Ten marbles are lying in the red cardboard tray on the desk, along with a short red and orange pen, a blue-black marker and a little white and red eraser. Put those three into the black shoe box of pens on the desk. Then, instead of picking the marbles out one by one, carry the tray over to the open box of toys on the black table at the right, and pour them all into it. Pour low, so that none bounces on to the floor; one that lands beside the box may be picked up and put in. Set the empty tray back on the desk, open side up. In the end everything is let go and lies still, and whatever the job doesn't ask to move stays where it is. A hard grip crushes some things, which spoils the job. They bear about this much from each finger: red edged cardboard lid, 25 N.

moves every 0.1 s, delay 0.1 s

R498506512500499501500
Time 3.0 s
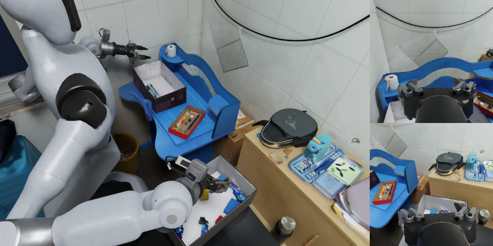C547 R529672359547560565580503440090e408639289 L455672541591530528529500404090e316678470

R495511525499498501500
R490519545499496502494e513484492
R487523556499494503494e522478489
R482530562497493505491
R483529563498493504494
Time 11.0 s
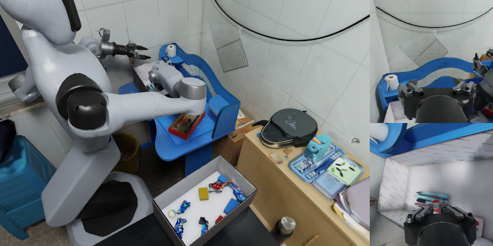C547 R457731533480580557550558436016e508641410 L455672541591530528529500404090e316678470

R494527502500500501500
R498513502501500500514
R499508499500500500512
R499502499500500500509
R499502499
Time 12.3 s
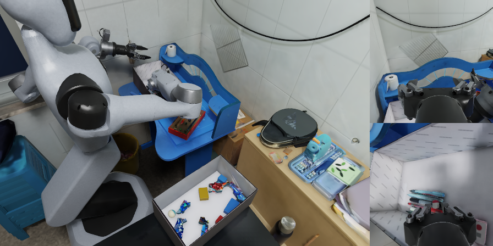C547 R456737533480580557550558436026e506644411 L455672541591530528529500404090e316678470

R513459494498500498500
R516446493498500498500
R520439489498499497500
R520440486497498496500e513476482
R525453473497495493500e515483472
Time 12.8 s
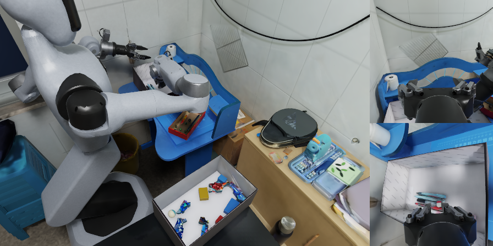C547 R465714527483584552553552433026e512633404 L455672541591530528529500404090e316678470

R529466463498493491500
R533487452498492489500
R531500449498490488500
R529514445497489488495
R530516448498489487495
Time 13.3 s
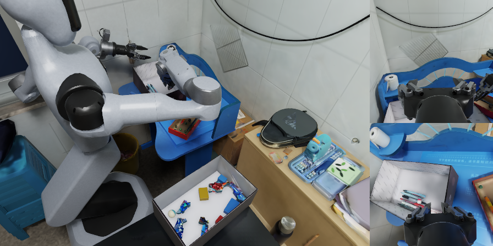C547 R481708505493588547571537441026e518625387 L455672541591530528529500404090e316678470

R530522450497488487500
R529527453497488487500
R528530457497489487500
R526531459497489488500e501486479
R518525469497492492500e500483489
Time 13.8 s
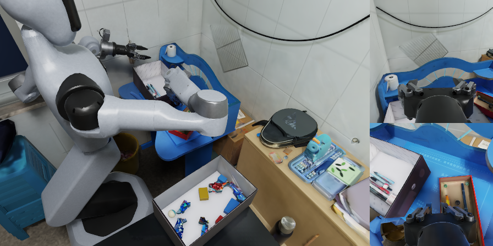C547 R496722483504590543589517457022e520622371 L455672541591530528529500404090e316678470

R517517477498495493500
R509507491500497496500
R502502496
hold
hold
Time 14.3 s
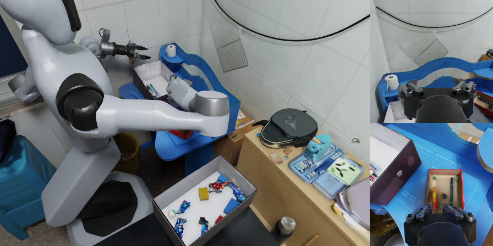C547 R500727477508591542591510461022e520620369 L455672541591530528529500404090e316678470

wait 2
R501511505500501500500
R502523509
R502534512
R504537513e499511529
R504529510e498504526
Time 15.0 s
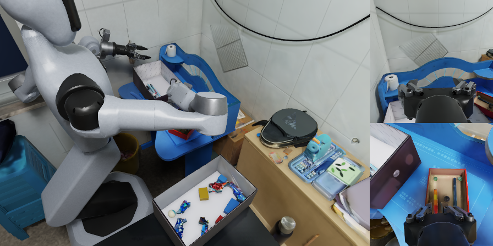C547 R500737482507590543591511460022e520624374 L455672541591530528529500404090e316678470

R505520506
R505509503499502500495
R501505501500501500495
R501502500500500500491e500493506
R500502499500500500491e500493506
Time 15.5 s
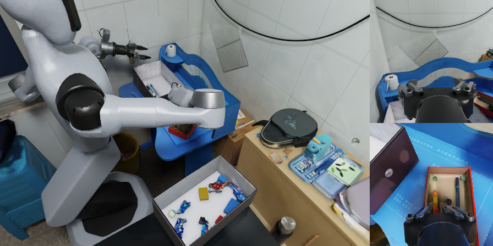C547 R501742484508590542591511459017e520625380 L455672541591530528529500404090e316678470

R501501499499500500492
R500501499499500500494
R500500500500500500495
hold
hold
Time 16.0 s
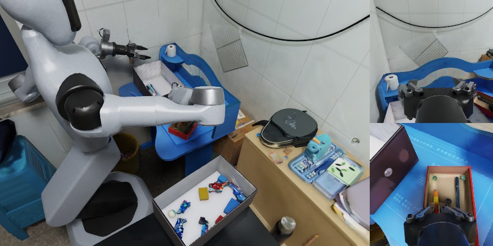C547 R501742484508591542591511459010e520622381 L455672541591530528529500404090e316678470

R499490499500500500506
R499479499
R497460503501501501500
R494446506502502502500
R482444519505506506500
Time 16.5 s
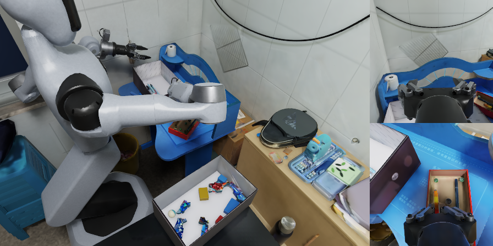C547 R499729484507591542590513458010e520618379 L455672541591530528529500404090e316678470

R471449529507509511500
R469459530507509511500
R476465527506508509500
R486481514503504505500
R496492506
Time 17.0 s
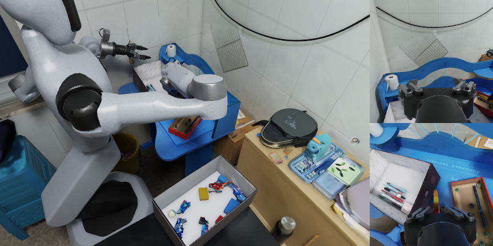C547 R487711496499587550579531448010e520614380 L455672541591530528529500404090e316678470

hold
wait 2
R493495516501505504500
R484491533501510509500
R475487550501514513500
R474486558501516515500e491534542
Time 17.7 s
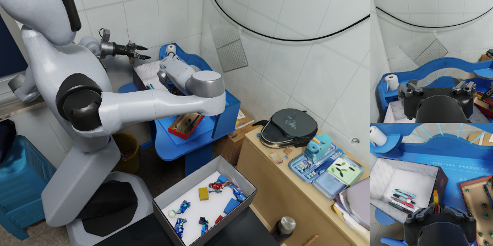C547 R481708507495586550568539438010e518618388 L455672541591530528529500404090e316678470

R472498560502515515500e487548542
R471511558502515515500
R475536544502510511500
R481551533504505507500e480549522
R487563519502503504500e482547513
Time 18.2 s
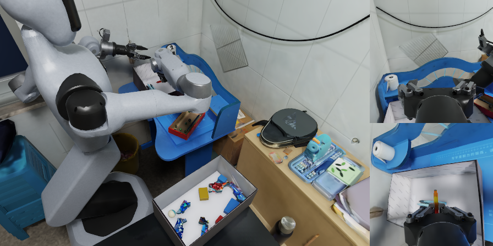C547 R468717532488582556546555430010e511636407 L455672541591530528529500404090e316678470

R486561515502501503500
R491544511502500502500
R496533505
R499515503501501500514
R498506501500500500513e500495504
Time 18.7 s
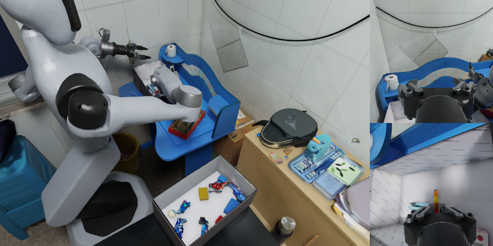C547 R463736537486580559543558431012e504649411 L455672541591530528529500404090e316678470

R499502500500500501511e501492503
R502500501
R502501499
hold
hold
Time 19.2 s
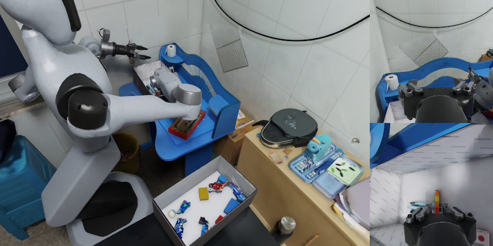C547 R463737537486580559543558431023e505647412 L455672541591530528529500404090e316678470

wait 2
R503488496499500499500
R506476493
R511456490498500498500
R513444486497500498500
R515437482497498496500
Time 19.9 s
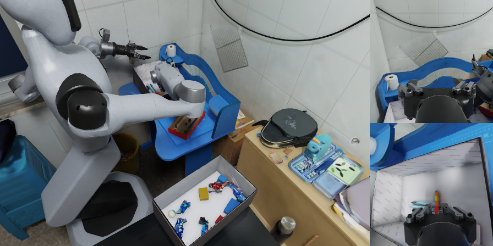C547 R467723532488583555543554428023e509640407 L455672541591530528529500404090e316678470

R517441475497497495500e515475477
R522460461496493491500e516482468
R525478450495491488500
R527497444494489486500
R526508443495487485500
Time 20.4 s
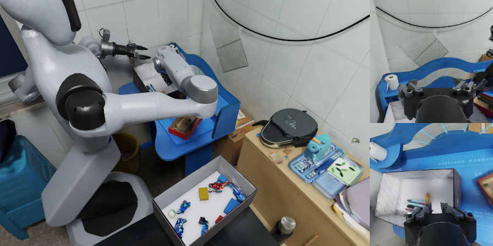C547 R480706512497588547560540431023e517628393 L455672541591530528529500404090e316678470

R528518442494488485500
R529521444494489486500
R531524448494489487500
R533527449494489487500
R532528452495490488500
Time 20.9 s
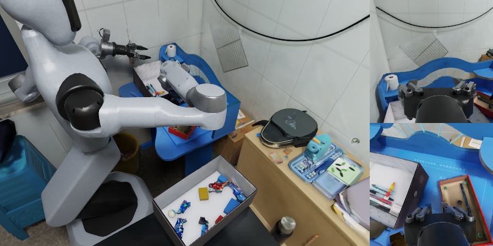C547 R497717485512591540580515442023e520621375 L455672541591530528529500404090e316678470

R530528454495491489500
R523522464496493491500e500489482
R516516474497495494500e500487490
R509507488498497497500
R503503495
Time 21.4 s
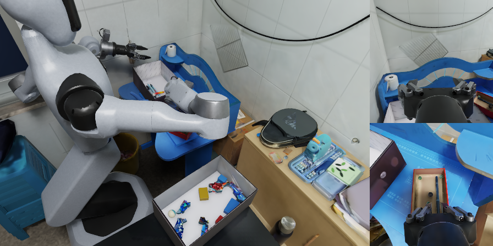C547 R508726469520591536587500451023e520619366 L455672541591530528529500404090e316678470

hold
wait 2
R503512504
R506524508
R508535510
R509538512
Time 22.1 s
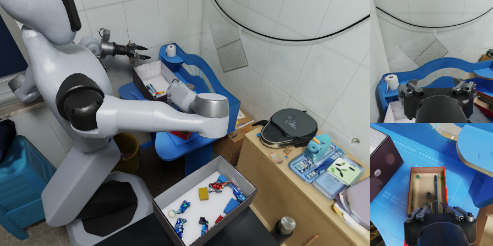C547 R510734473520591537588500452023e520621369 L455672541591530528529500404090e316678470

R508530510e499507522
R505521506e499499519
R504509503500501499495
R503503500500501499495
R501501499500500500491
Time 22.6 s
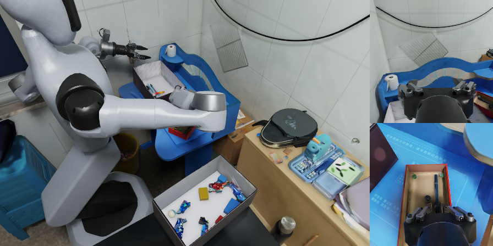C547 R512742476520591536587500451020e520624376 L455672541591530528529500404090e316678470

R500501499500500500491e500495503
R501501500500500500492e500495504
R501500500500500500494
R501500500500500500495
hold
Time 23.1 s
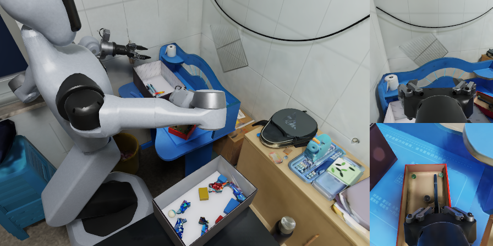C547 R512743476520591536587500451010e520623377 L455672541591530528529500404090e316678470

hold
hold
R499490500
R499480499
R496463502501500501500
R492451506502501502500
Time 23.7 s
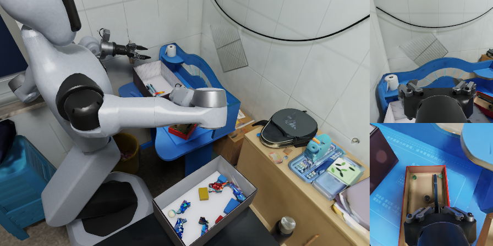C547 R511738475520591536587500451010e520620376 L455672541591530528529500404090e316678470

R479452521505502506500
R467460533507504510500
R461466538508505512500
R461467540509505512500
R467473534508504511500
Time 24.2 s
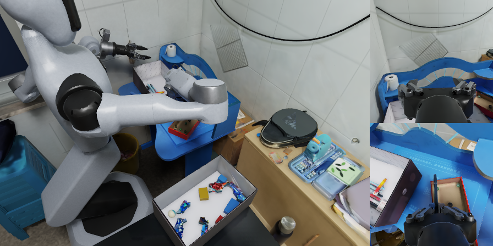C547 R496716490507589545581521445010e520614376 L455672541591530528529500404090e316678470

R471478528507503509500
R484488516504502505500
R494496506
hold
hold
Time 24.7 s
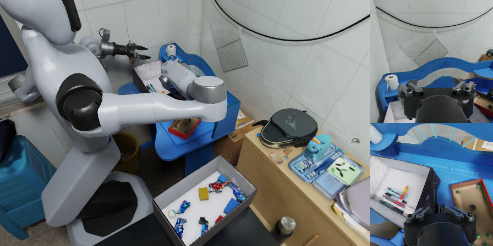C547 R489711496501587550577531444010e520616380 L455672541591530528529500404090e316678470

hold
R491496514502502505500
R483492528503504511500
R475488542505505516500
R473487549506507518500
R471491552507507519500e493534526
R470495553507507519500e491539527
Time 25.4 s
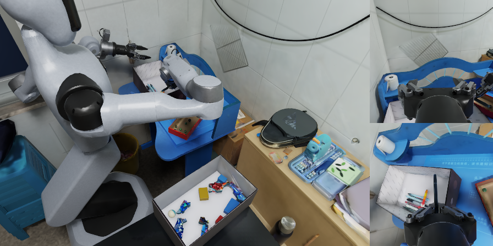C547 R476706516483580558560555442010e518625389 L455672541591530528529500404090e316678470

R471513548506506516500
R472527544505504512500
R476544533503502507500
R481552527503501504500
R483552521502501503500
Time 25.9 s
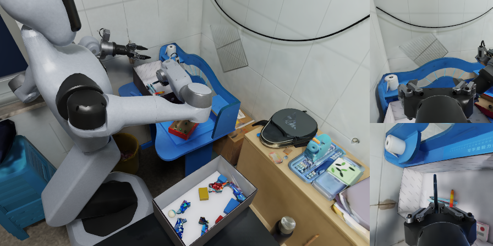C547 R462719537472569566545570445010e511642403 L455672541591530528529500404090e316678470

R485549519501501502500
R490535514e486511520
R494524509500500501500e491503515
R500511504501500500514
R501505501500500499514
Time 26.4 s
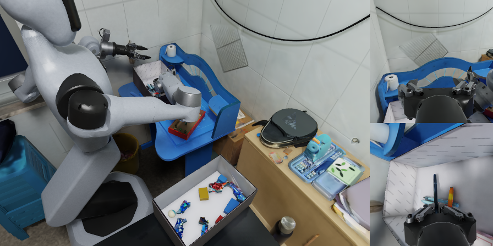C547 R457734544470567568543573446011e504650411 L455672541591530528529500404090e316678470

R500503499500500499511
R500501499
hold
hold
hold
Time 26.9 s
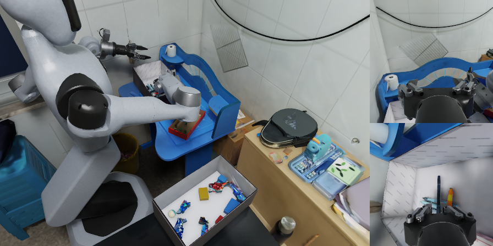C547 R457735543471567568543573446022e504650411 L455672541591530528529500404090e316678470

hold
R504489495499500500500
R508478490
R516459484498500498500
R518448479497500497500
R520441476498499496500
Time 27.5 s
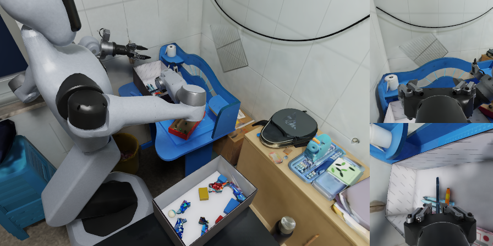C547 R463723536473571565544569443022e510642404 L455672541591530528529500404090e316678470

R521442472498498495500
R525458461498497490500
R528471453498496485500e515473458
R528493444497495481500e512480457
R526503444498495480500
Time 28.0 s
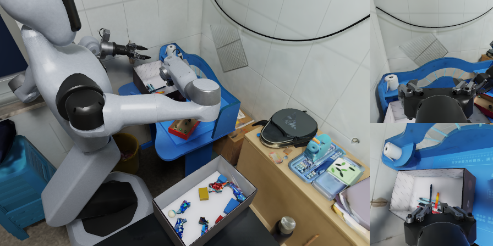C547 R478706516486578561560555442022e518626387 L455672541591530528529500404090e316678470

R526512443498495480500
R528516444497495481500
R530520446497495482500
R532522448498496483500
R533524448498497484500
